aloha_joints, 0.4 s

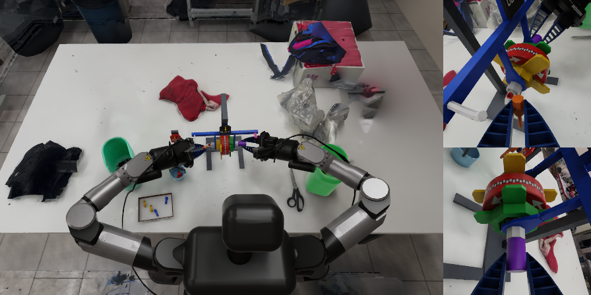R joints -89 -82 86 -105 20 -19 -34, 490 -55 149, 41 82 -40, 67 3 74, 22. L joints -86 99 -81 -114 -21 -25 -12, 447 127 180, 45 -79 -41, -89 -41 -19, 12. Camera -125 43 1157, 51 0 -86, -1 -100 -1
[-1.509, 1.719, -1.415, -1.981, -0.374, -0.434, -0.212, 0.12, -1.562, -1.426, 1.493, -1.828, 0.341, -0.330, -0.589, 0.21]

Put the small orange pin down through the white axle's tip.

[-1.012, 1.696, -1.003, -2.070, 0.301, -0.216, 0.403, 0.00, -1.562, -1.426, 1.493, -1.828, 0.341, -0.330, -0.589, 0.00]
